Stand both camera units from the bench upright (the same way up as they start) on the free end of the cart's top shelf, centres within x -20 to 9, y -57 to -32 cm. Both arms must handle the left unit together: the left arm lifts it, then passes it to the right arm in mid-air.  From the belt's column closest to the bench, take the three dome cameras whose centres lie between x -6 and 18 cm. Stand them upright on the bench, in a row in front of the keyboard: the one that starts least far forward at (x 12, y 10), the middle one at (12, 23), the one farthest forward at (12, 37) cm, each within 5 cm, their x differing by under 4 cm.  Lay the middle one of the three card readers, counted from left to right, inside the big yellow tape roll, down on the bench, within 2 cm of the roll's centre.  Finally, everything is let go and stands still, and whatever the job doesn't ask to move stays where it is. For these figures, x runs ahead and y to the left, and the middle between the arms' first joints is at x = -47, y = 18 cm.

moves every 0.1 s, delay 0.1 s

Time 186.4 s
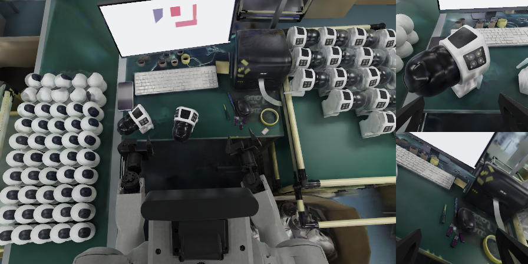C573 R538759328480523595580448530089e582745173 L434766326496540591600500505089e447749168

R470503492508484474500
R471501494508484474500
R471500495508483474500
R471500496508483474500
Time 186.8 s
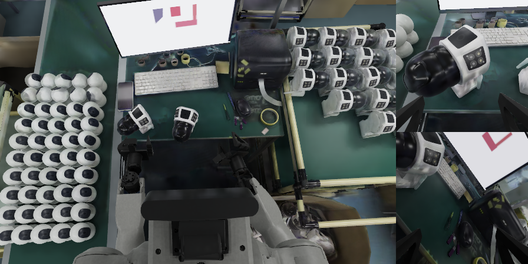C573 R525760322465522591548420537089e597742179 L434766326496540591600500505089e447749168

R472501496508484474500
R472501496508485474500
R472500496508485474500
R472499497508484475500
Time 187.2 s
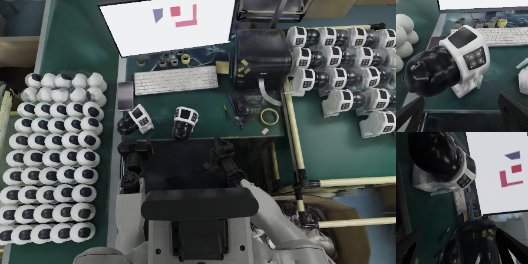C573 R512763318453528584506406534089e608740191 L434766326496540591600500505089e447749168

R472498498509484475500
R472496498509485476500
R472496498508485477500
R472499507507488482500
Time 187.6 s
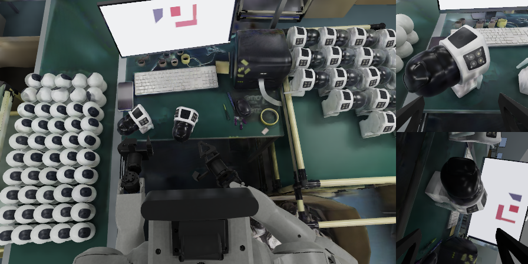C573 R500766314446537576466408521089e612741204 L434766326496540591600500505089e447749168

R474502517506492487500
R478506525503497494500
R480507528
R488503518
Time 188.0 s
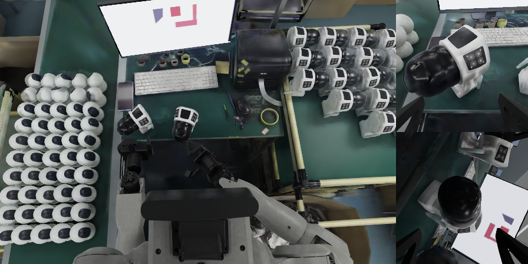C573 R491768321445539574454412513089e608744213 L434766326496540591600500505089e447749168

R494500506
R499498501
hold
hold
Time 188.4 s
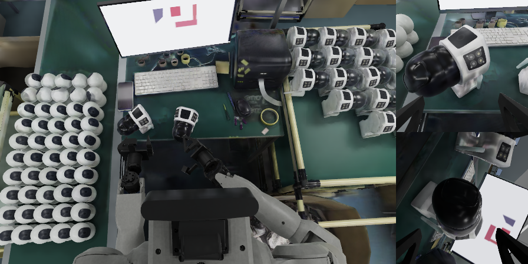C573 R490768323445539574454412513089e604747216 L434766326496540591600500505089e445749168

R494504505 L494500500501505500500
R488509511 L488500500501509500500
R484511515 L477501500501514501500
R489503512 L481501500501511501500
R491501513 L479501500501514501500
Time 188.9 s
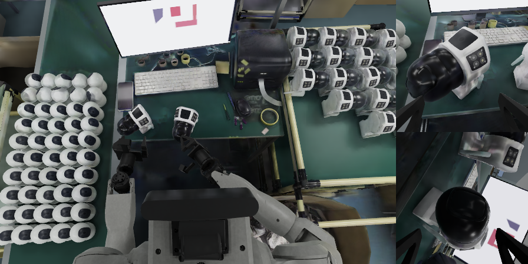C573 R486773326446540574454412514089e600749217 L428766326510539592599500490089e434748168

R490504515 L480501500501517499500
R492504512 L480502499501516500500
R490501513 L473502501502516502500
R493500508 L485501500501514500500
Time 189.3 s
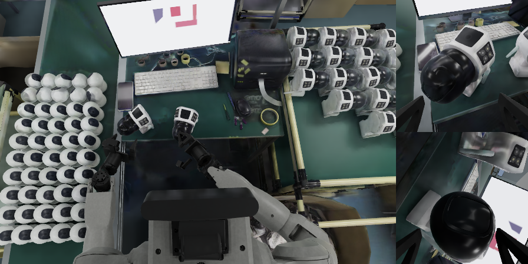C573 R483775330446540574454412514089e597751220 L422766326529536589595498470089e418746169

R492503512 L483502500500516501500
R494501509 L485500500501514500500
R491502511 L479499503502517501500
R494501508 L482498503502513501500
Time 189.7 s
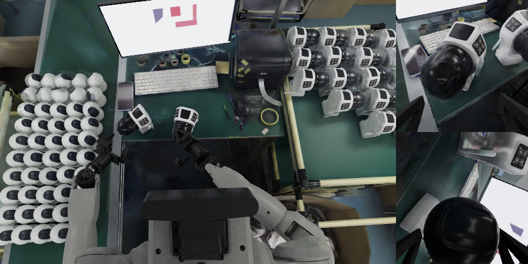C573 R481776333445540574454412514089e593752222 L417767324551534579584497447089e402742173

R496499505 L473499504502516501500
R498498502 L478497503502512500500
R499498501 L467500504502515500500
R499498501501499500460 L472500508503517499500
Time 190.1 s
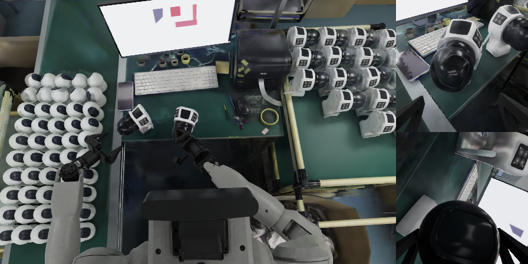C573 R480776334445540574454412514089e592752223 L409767323567531567571498430089e390738181

R499499501501499500460 L474505517503515500500
R500499501501500500460 L495504523503507501500
R499498501501500500460 L515503522
R500498501501500500460 L517503512
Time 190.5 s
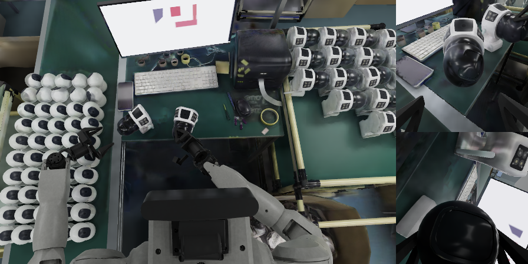C573 R479776334445539574454412513081e592752223 L404769330575530559562501421089e383737191

L507503503
R501491501
R501482501 L498500501
R502471498
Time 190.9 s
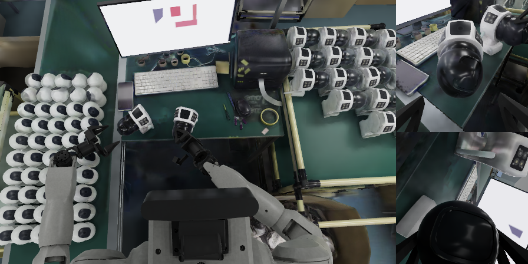C573 R480776334445541573453413514081e593752224 L408770331576529558561500421089e385738193

R503459498
R505454501503500502490
R506457502503500502490
R503472502503499502490
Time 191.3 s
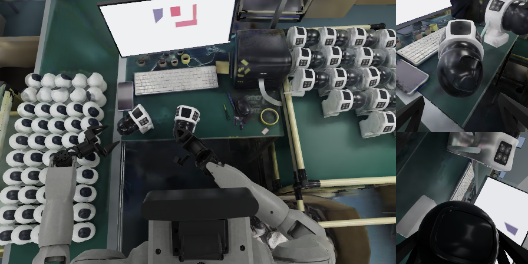C573 R482764332446542573452413515081e595751224 L407770331576529559561500421089e384738193

R500484502503499502490
R499492502
R499492502
R499491502
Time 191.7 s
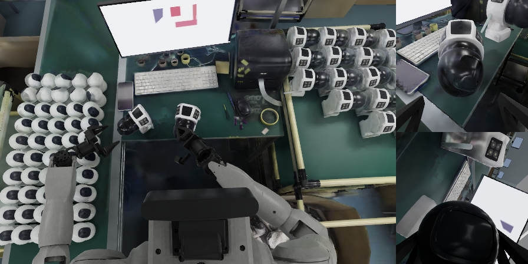C573 R482762332445542572452413514081e597751225 L407770331576529559561500421089e384738193

R499492502
R500494502
R500496501
R500498501
